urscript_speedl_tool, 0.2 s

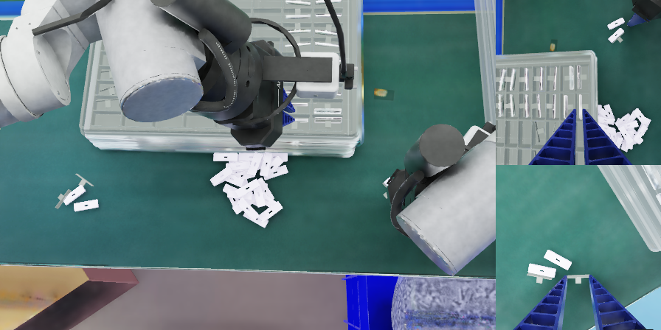R 187 701 106, 13 98 17, 80 0 -60, 32. L 6 610 225, 47 88 7, -4 11 -99, 11. Camera 715, -8 97 25, 100 8 0

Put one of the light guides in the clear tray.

speedl(in_tool([0.012, -0.005, -0.047, 0.01, 0.01, -0.02]), a=5) # right
rq_move(190) # right
speedl(in_tool([-0.038, 0.017, -0.062, -0.02, -0.06, -0.05]), a=5) # left
rq_move(210) # left
